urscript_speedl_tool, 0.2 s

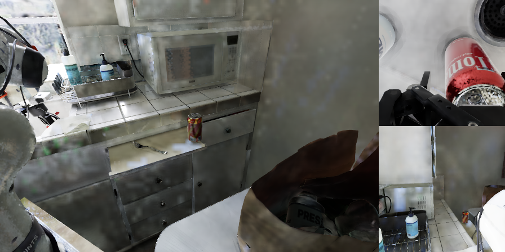R -744 492 860, 16 98 14, -82 5 57, 88. Camera 576, -2 50 87, 100 3 0

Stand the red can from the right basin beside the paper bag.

speedl(in_tool([-0.001, 0.002, 0.003, 0.00, 0.00, 0.00]), a=5)
rq_move(0)
